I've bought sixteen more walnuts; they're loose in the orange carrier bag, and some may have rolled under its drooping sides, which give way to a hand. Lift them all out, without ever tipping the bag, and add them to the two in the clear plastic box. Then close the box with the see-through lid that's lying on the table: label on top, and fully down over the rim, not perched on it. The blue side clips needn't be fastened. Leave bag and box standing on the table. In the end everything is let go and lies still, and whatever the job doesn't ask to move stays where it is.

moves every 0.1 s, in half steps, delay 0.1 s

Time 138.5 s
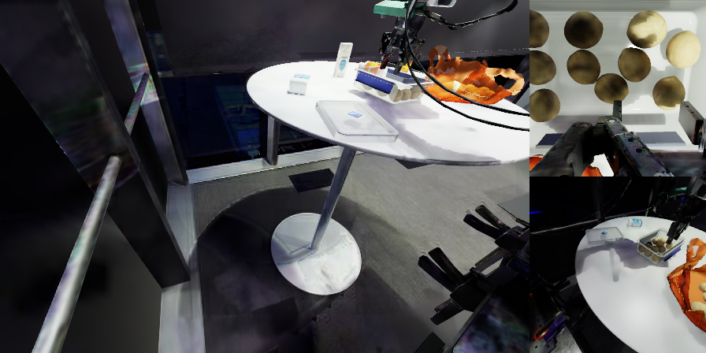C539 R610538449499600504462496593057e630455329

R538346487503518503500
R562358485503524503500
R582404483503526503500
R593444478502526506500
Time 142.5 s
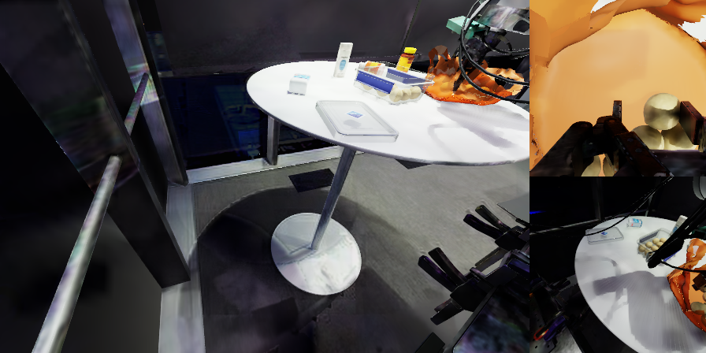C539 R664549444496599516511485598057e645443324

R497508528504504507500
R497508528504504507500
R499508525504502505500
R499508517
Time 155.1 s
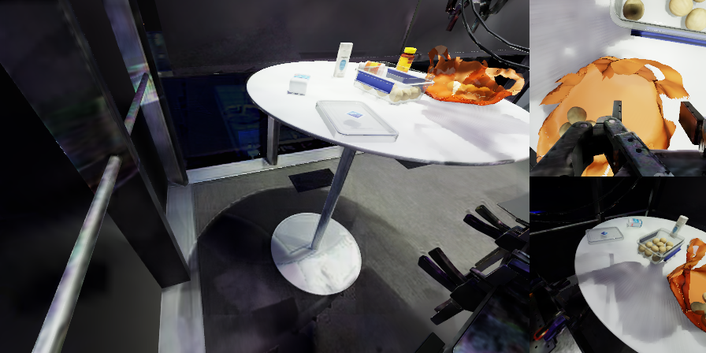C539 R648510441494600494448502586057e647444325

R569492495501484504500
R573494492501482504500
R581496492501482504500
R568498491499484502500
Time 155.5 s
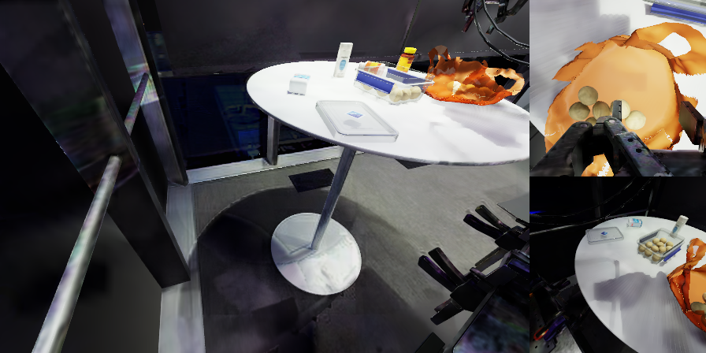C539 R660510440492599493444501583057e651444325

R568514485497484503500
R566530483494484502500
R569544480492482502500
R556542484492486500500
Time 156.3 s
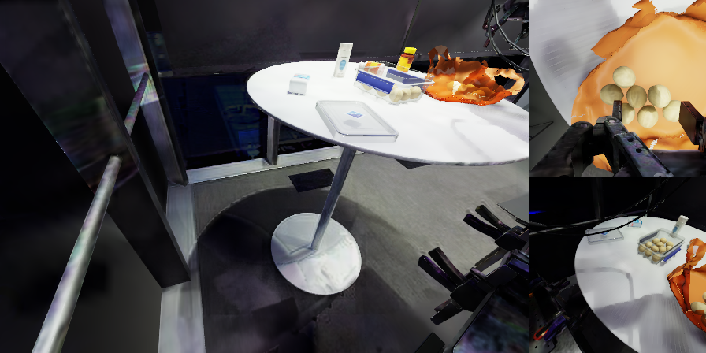C539 R676520433490598485437506577057e658447327

R513572480486488502500
R504574478484488502500
R499580475484488502500
R499568482486490502500
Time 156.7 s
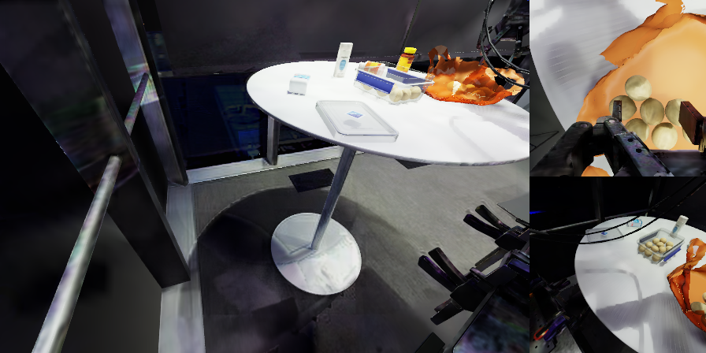C539 R677531429489597476434511575057e659451330

R498564484490492503500
R498554486492492502500
R499546488496492501500
R497540490498492501500
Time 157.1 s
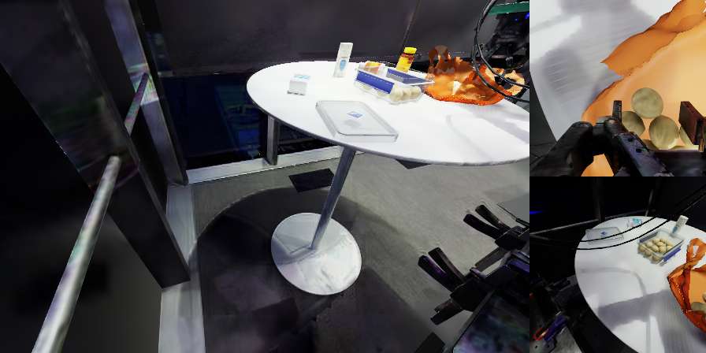C539 R677541426488595470433515573057e659455332

R498534494500494500500
R500530500500494500500
R501528502502494499500
R499528504502494499500
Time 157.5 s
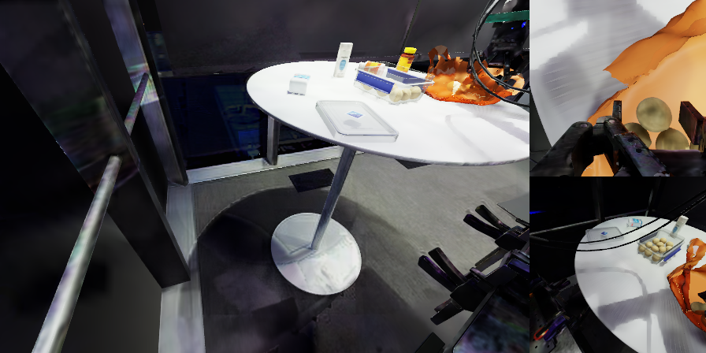C539 R676545423487594467433516572057e659455332

R499528504502494499500
R499528504502494499500
R500524506504492499500
R500518508504492499500
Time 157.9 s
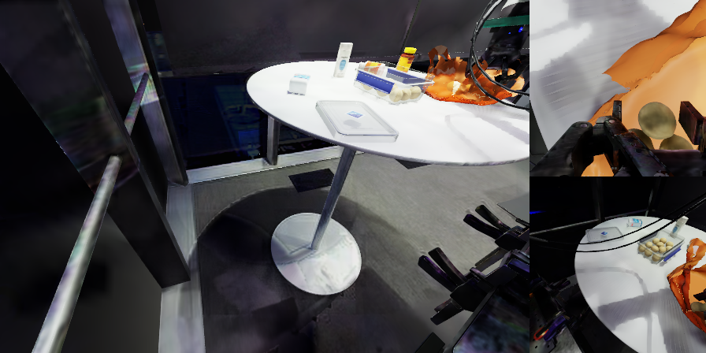C539 R676548422487593466433517572057e659456332

R501514510504492499500
R501510512506494498500
R503510512506494498500
R503508512504494499500
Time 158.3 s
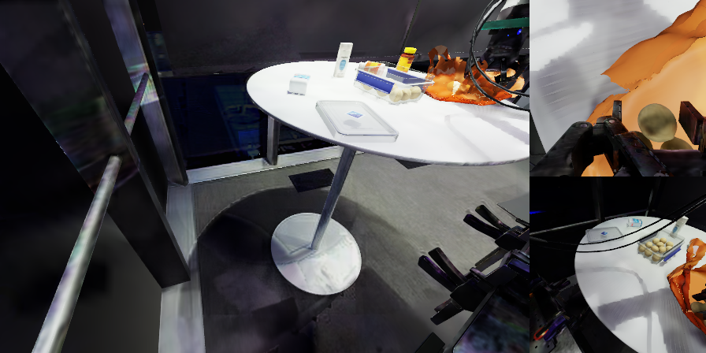C539 R676549422487593466433517572057e658456332

R502506506504494499500
R504504505
R505502503
R504500499
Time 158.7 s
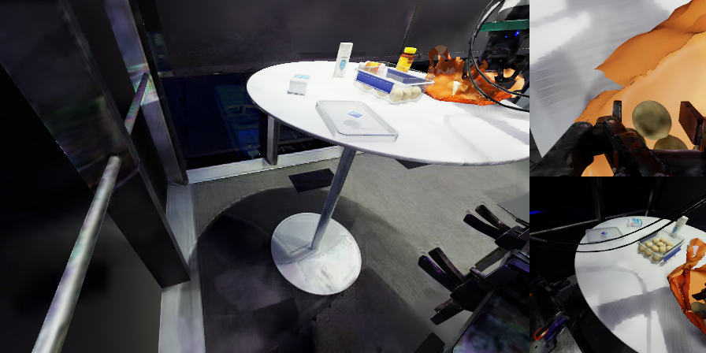C539 R675550424488594468431515571057e658456332

R504498499
hold
hold
hold
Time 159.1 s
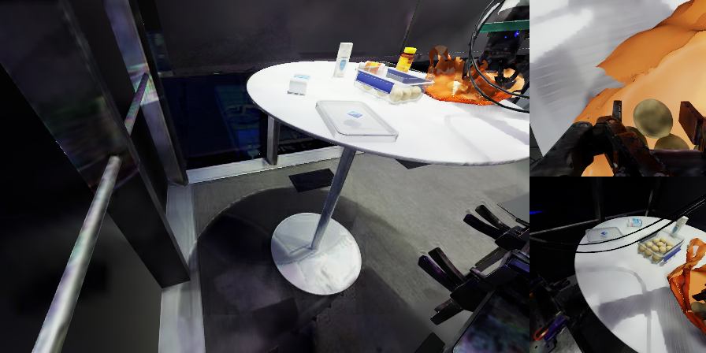C539 R676550424489594468431516570057e658456332

R499498498500500500460
R499498498500500500460
R499498498500500500460
R499498498500500500460
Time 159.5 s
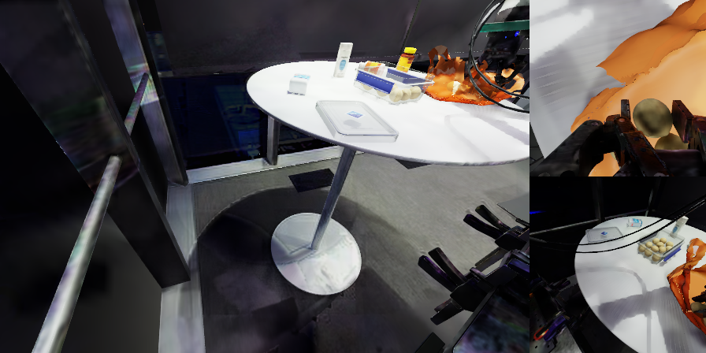C539 R676550424489594468431516570040e658456332

R499498498500500500464
R499498498500500500464
R499498498500500500464
hold
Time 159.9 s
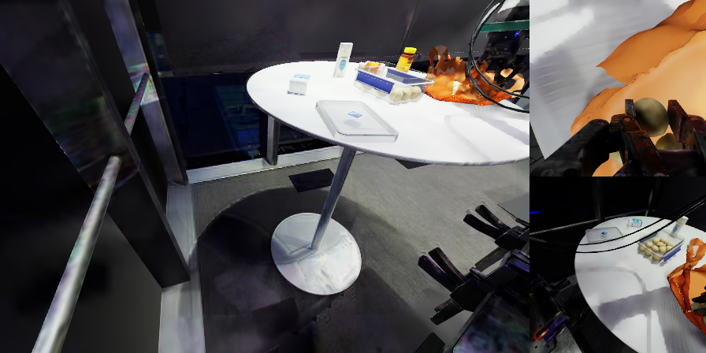C539 R676550424489594468431516570036e658456332

hold
hold
hold
R506460513502500499490
R510422528504500501490
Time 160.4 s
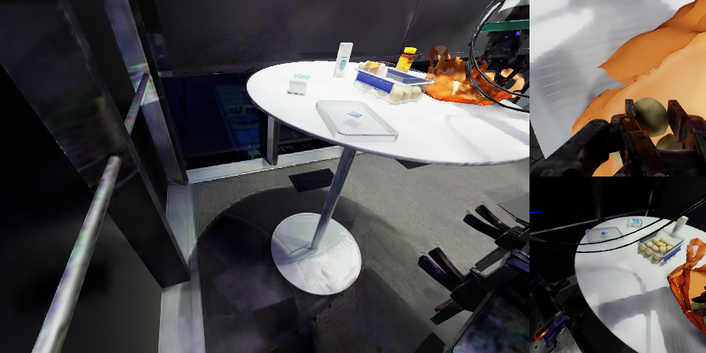C539 R676550424489594468431516570036e658455332

R514382542514504498490
R516356550520506496490
R503346549523512493490
R490346544523516493490
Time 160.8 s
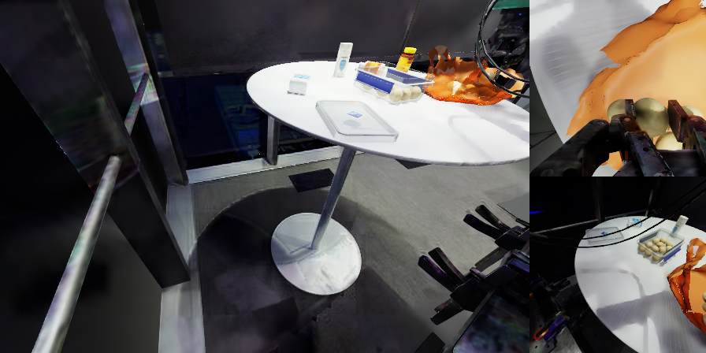C539 R678535430490597477431510572036e659452330

R452364536519520493490
R417384532515522494490
R394424522507520494490
R385458512501518496490
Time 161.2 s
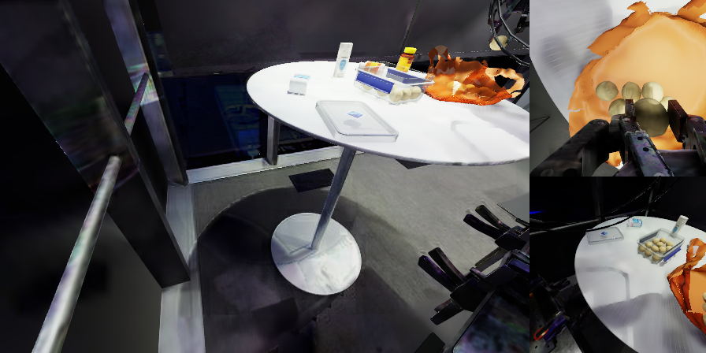C539 R673513436491599489437503578036e657445326

R389482504495518495490
R423498499493516498490
R427502493493516496490
R425502492493516496490
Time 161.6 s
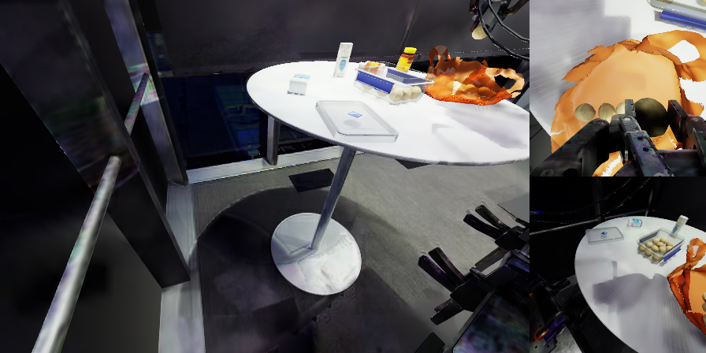C539 R658509437492599491442503581036e651443324

R412502490490518494490
R424502488491514496490
R420500489495514495490
R418500490500514494490
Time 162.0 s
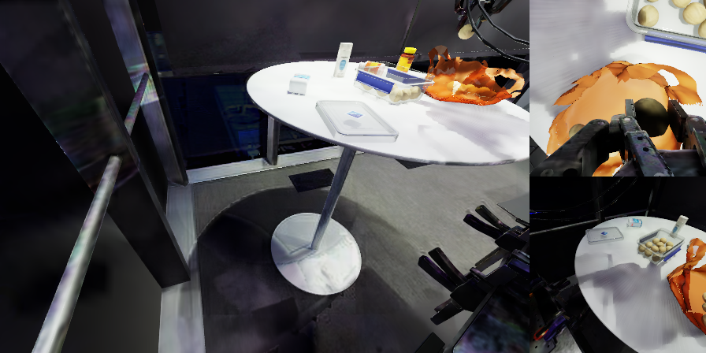C539 R646509436493599489446505584036e647442324

R410500490504516493490
R426500490504514493490
R424506488504514493490
R424510488505516495490
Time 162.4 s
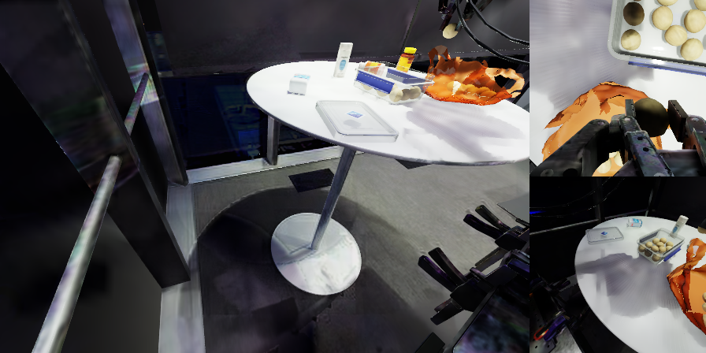C539 R634509436495600492450505587036e642441322

R416516488507516494490
R435516489505514495490
R441532490505514495490
R445550490507514494490
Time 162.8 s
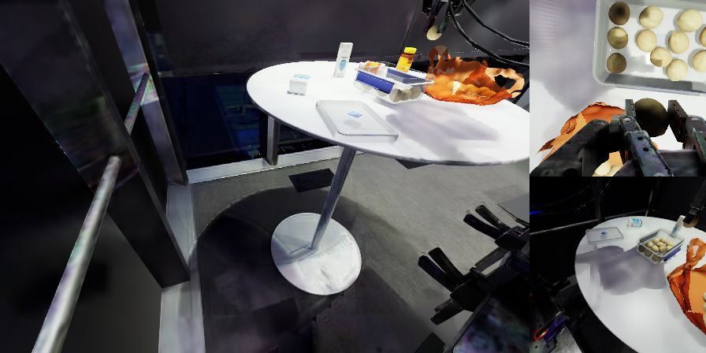C539 R622511435497600495454503589036e637438319

R446566492507516494490
R458554491505512495490
R471562492503512495490
R484570494503510497490
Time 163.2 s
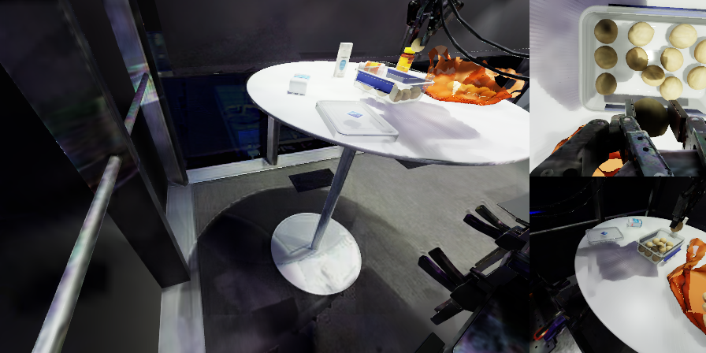C539 R614519434498600498458501591036e634438318

R493580498503510497490
R498570499501510498490
R498564499501508498490
R497556503501508498490
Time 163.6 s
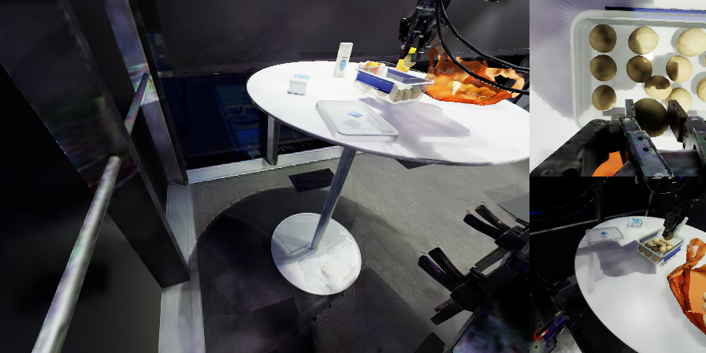C539 R613529433499600500459500591036e633438317

R496552507499508498490
R496548509499508498490
R497544511499506498490
R495538512500506500490
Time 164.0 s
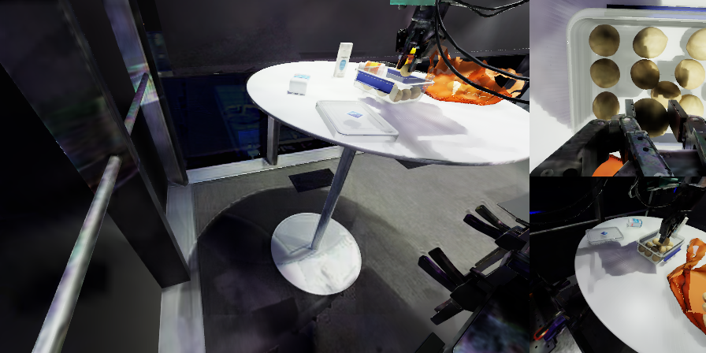C539 R613536432500600500460500591036e632439318

R495534512500506500490
R495530512500506500490
R495530512500506500490
R496530514500506500490
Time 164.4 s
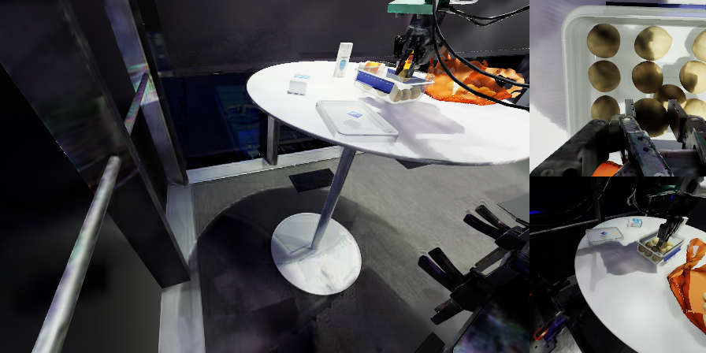C539 R613540432500600499460501591036e632440318

R496526514500506500490
R496520514500506500490
R493516512500506500490
R493512512501506502490
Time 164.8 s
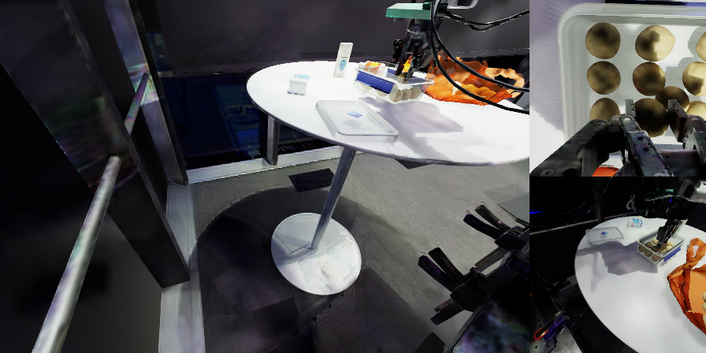C539 R613542432500600499460501591036e631440319

R493510512501506502490
R493506512
R494502510
R496498509
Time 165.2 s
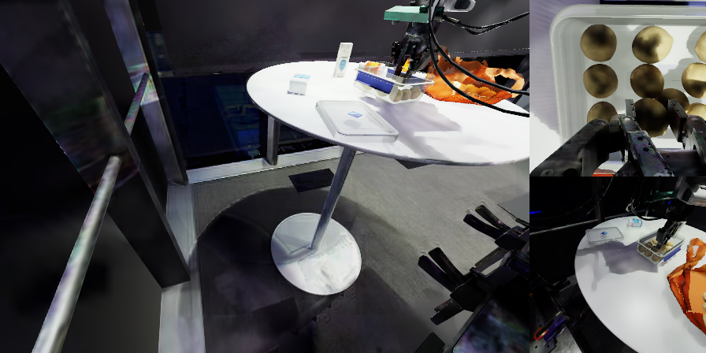C539 R613543433500600500461500592036e631441320

R502498506
R502498501
R503498497
R503500495
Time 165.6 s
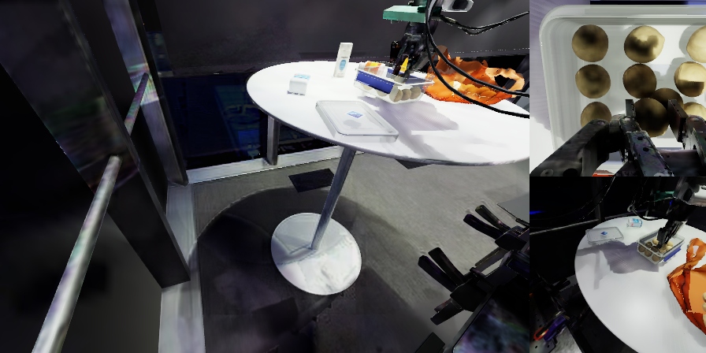C539 R612543434499600500462499593036e631442320

R500500494
R500500494
R500500494
R501500496
R501498496
hold
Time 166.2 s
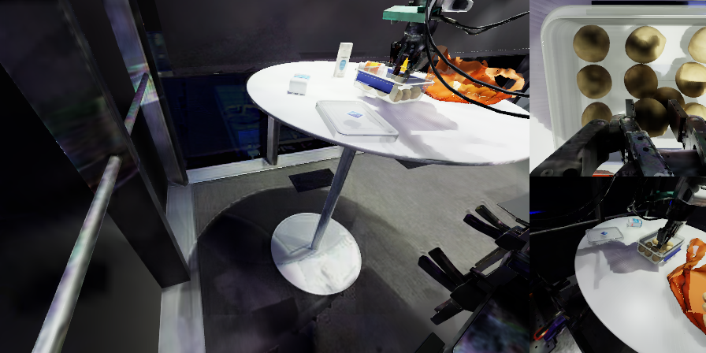C539 R612543434500600500462500593036e630442320

hold
hold
hold
R500498500500500500514
R500498500500500500514
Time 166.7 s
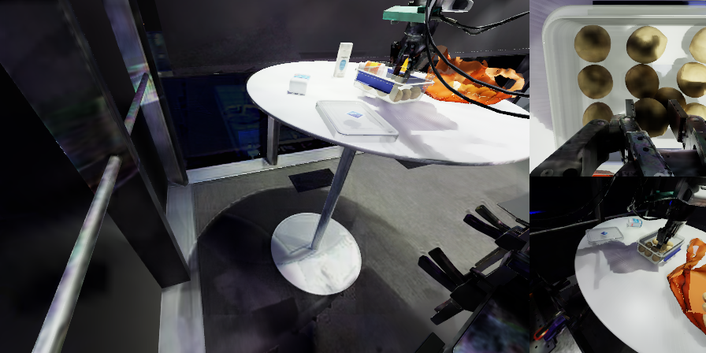C539 R612543434500600500462500593036e630442320

R500498500500500500514
R502498499500500500508
hold
hold
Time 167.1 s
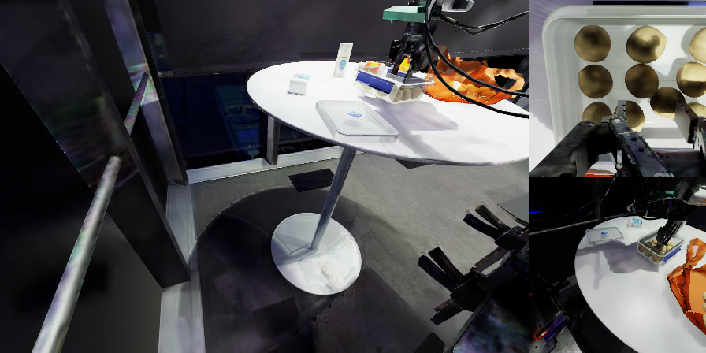C539 R613543434500600500462500593050e631442320

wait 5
R499458498
R499416498
R504372499500490500500
R510344497502480499500
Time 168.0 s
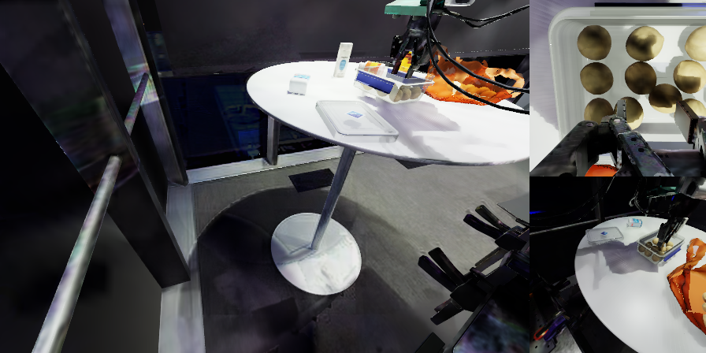C539 R612538434499600499462501593050e631441319

R540346495501466498500
R573360492501458498500
R597406491501456496500
R612446491501458496500
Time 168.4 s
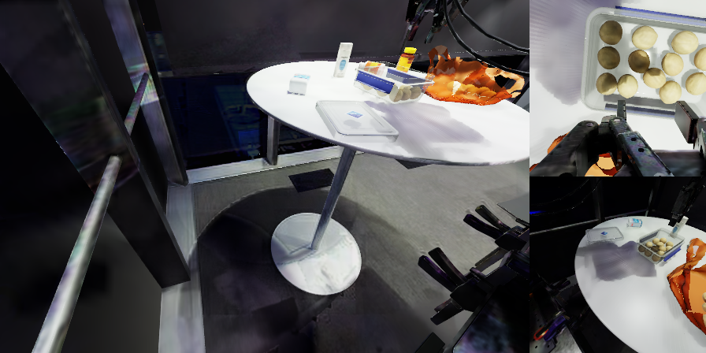C539 R616514433498600499449499586050e634435315

R612474491501460496500
R609494488500458494500
R605504483500458494500
R596506481501460496500
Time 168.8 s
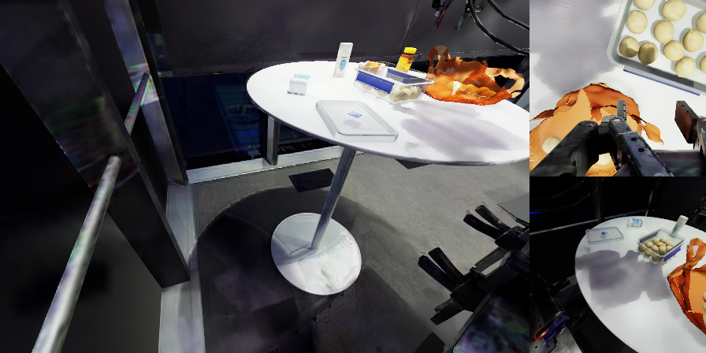C539 R632508433498600500433499574050e640432313

R596504479501460496500
R600504480503458495500
R593504484503460495500
R595504484503460495500
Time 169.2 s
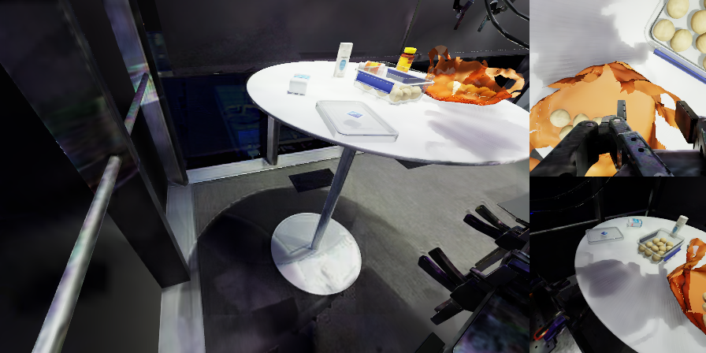C539 R645509431498600498420499560050e644430312

R598504487505458496500
R592504489505460495500
R597508489505460495500
R597510489505460495500
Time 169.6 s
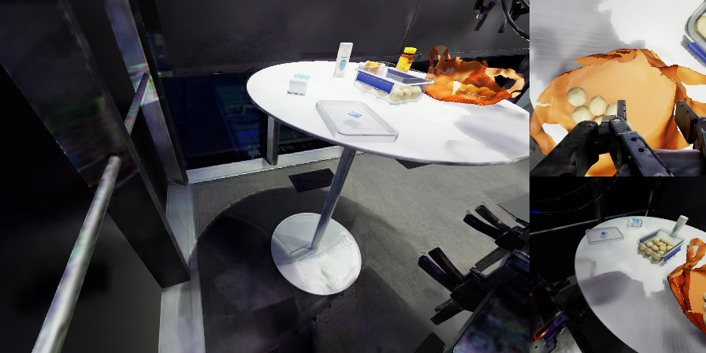C539 R659508429498600498410499545050e649429311

R595514490505460495500
R593528492507460496500
R592542493507460494500
R589554492505460495500
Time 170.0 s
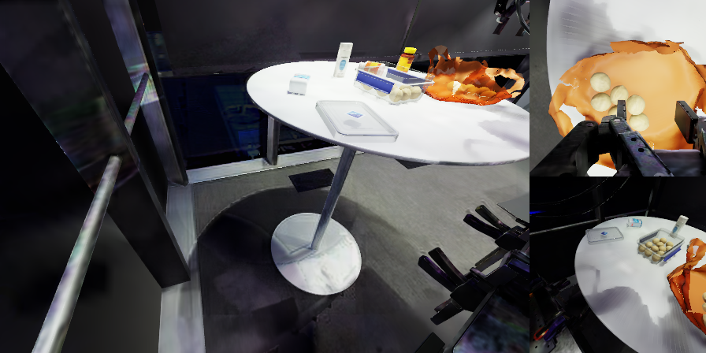C539 R672510427497600498404498527050e653429311

R563544495505470495500
R548558499505472495500
R537574506505472495500
R535594507505468495500
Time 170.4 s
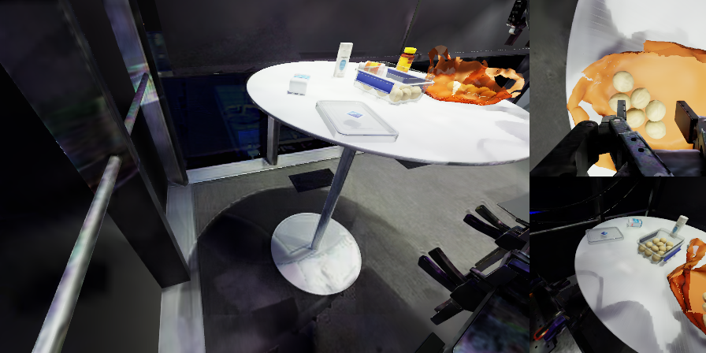C539 R681516425497600498401498513050e656429311

R529582508505474495500
R524588510505478495500
R515590510505482495500
R510594512505482496500
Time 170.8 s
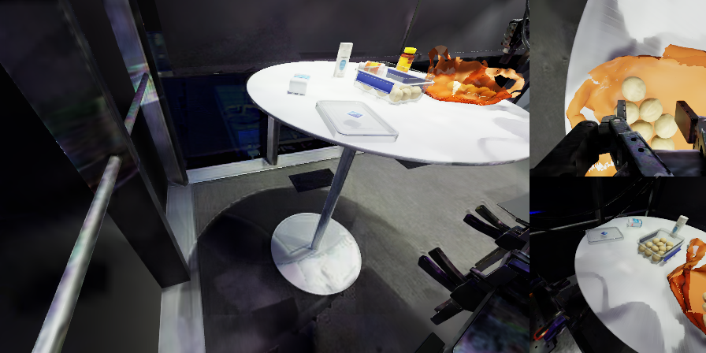C539 R685528424498600497400498503050e657431313

R507582510505486496500
R507576510505490496500
R508566512505492496500
R505558511505494496500
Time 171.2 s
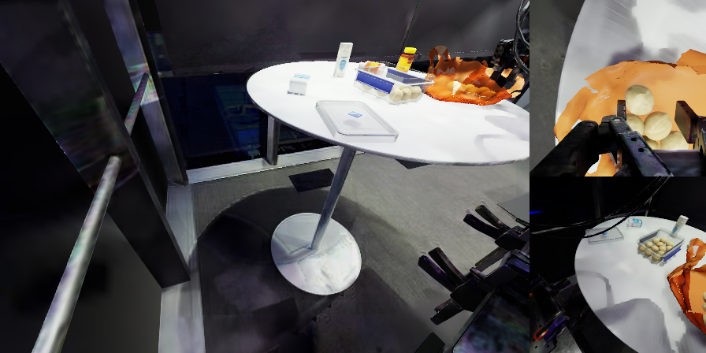C539 R685539424499600497400499498050e657434316

R505552511506496498500
R505546511506496498500
R503538512506496498500
R503534512506496498500
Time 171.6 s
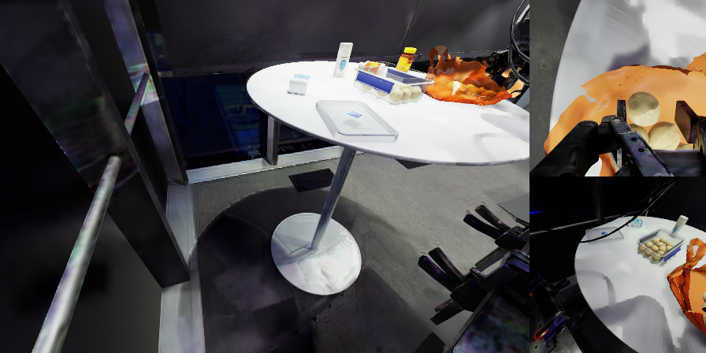C539 R685545424499600497400499497050e657435318

R501532512506496498500
R501532512506496498500
R501532512506496500500
R503528512506496500500
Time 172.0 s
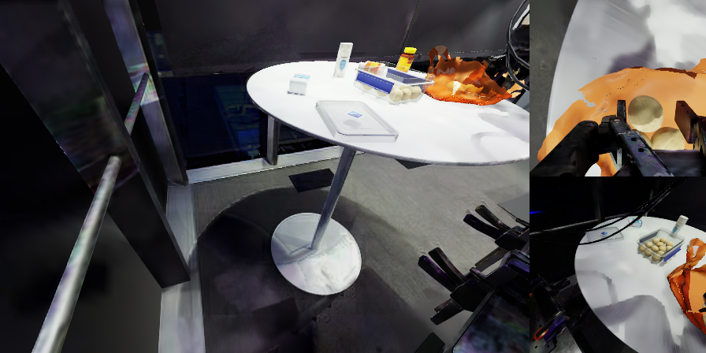C539 R685548424500600497400500497050e657436319

R501522512506496500500
R501518512506496500500
R501514512506496500500
R501514512506496500500
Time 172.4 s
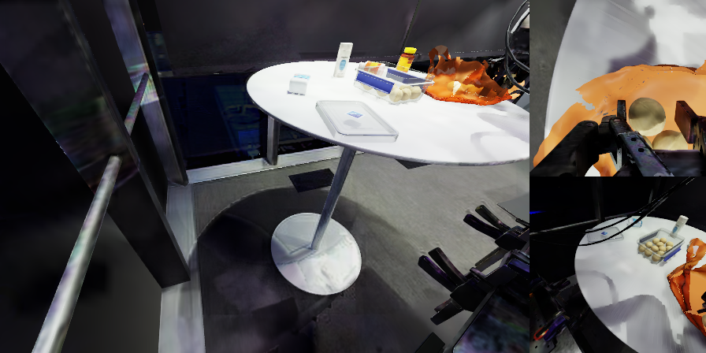C539 R686550424500600497400500497050e657437320

R501514512506496500500
R502512508506498498500
R501510504
R502510499
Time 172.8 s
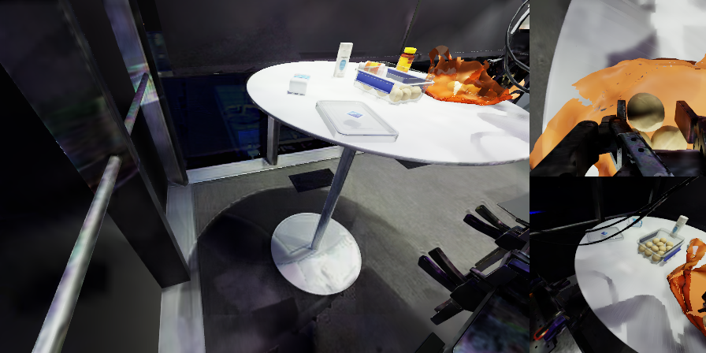C539 R685550426499600500400499496050e658437320

R501506496
R503500497
R504494499
R504492501
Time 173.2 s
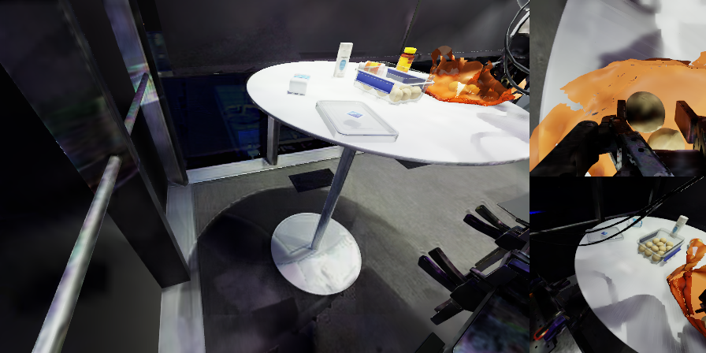C539 R685552425499600500400499496050e658437320

R502492501
R502492501
R501492502
R501492502
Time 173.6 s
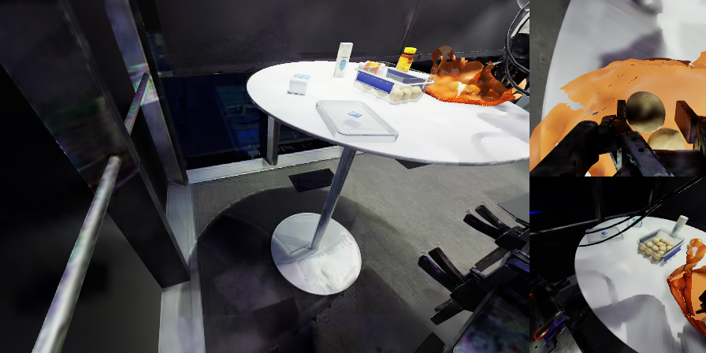C539 R686552425500600500400500495050e658437320

R500494500
R500494500
hold
hold
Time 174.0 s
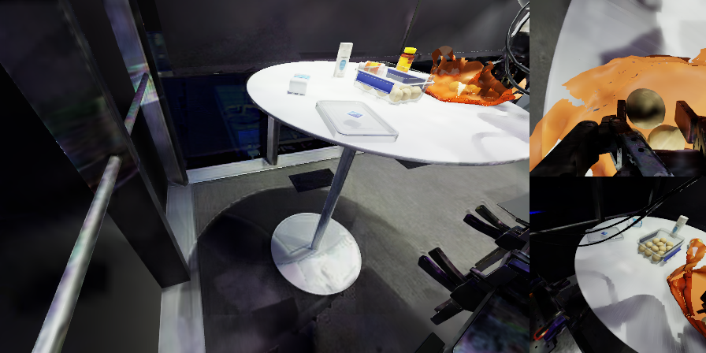C539 R686552426500600500400500495050e658437320

hold
hold
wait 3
R499502496498500501460
R499500498498500501460
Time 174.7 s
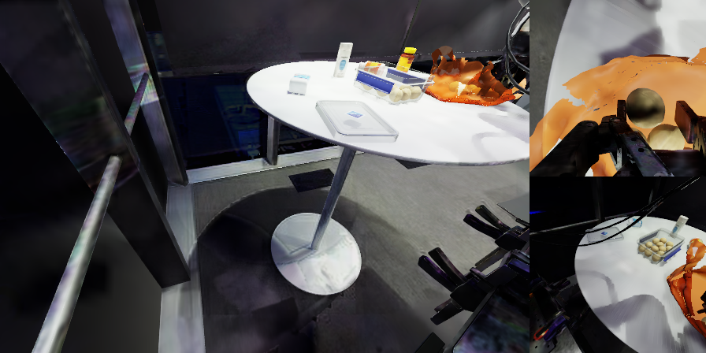C539 R686551426500600500400500496048e658437320

R499500498498500501460
R500500500500500500464
R501500502500500500465
R501500502500500500465
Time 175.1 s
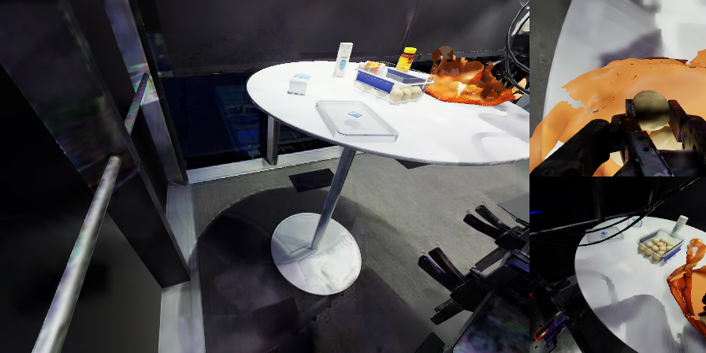C539 R686551425500600499400500496035e658437319

R501500502500500500465
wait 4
R500460500
R500418500
R500374500500504500490
R499346498502510499490
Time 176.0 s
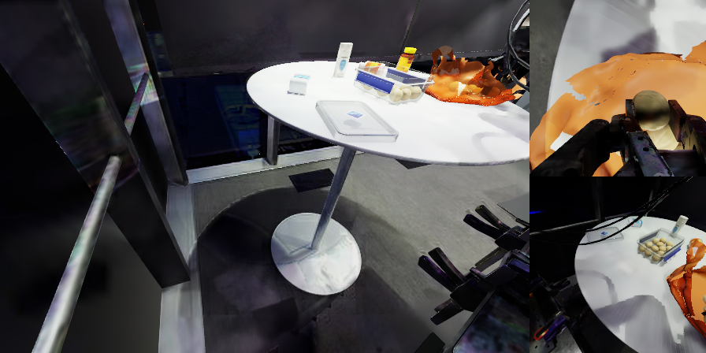C539 R686546426500600499400500496035e658436318

R485336498502516499490
R470340498502520499490
R434364502500524500490
R405388510499528498490
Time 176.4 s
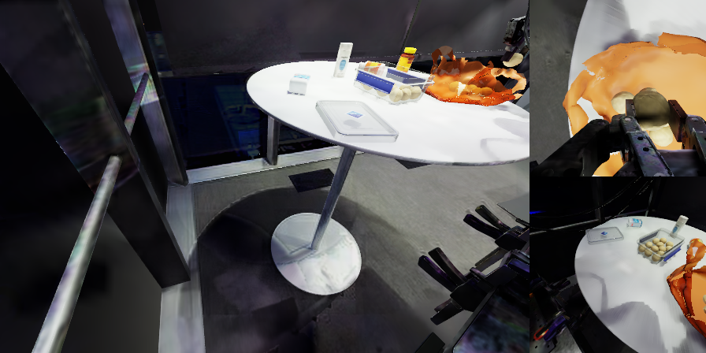C539 R684522426499600500400499504035e657430312

R392428514499526498490
R390462516499524498490
R399484516499522498490
R430496511499516498490
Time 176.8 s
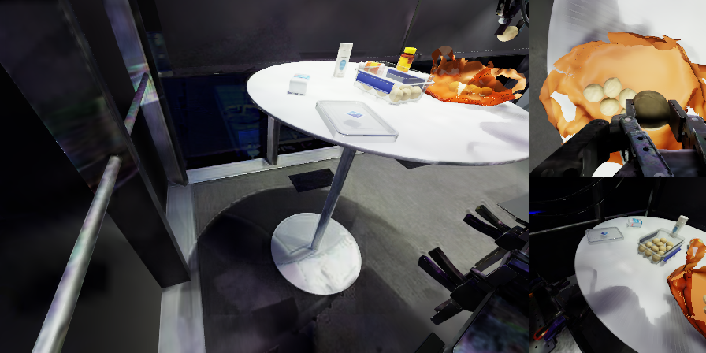C539 R668509428499600500402499518035e653428310

R433500513499516498490
R428502516499518498490
R414504520499520498490
R426506519499514498490
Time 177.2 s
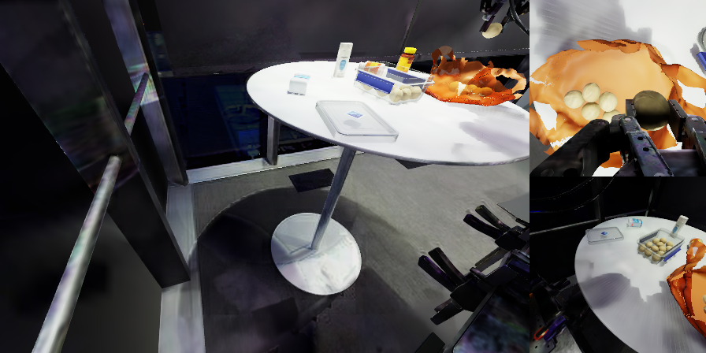C539 R658508429499600500404500527035e649428310

R421508520499514498490
R417510523500516500490
R409508524500520500490
R423508522500516500490
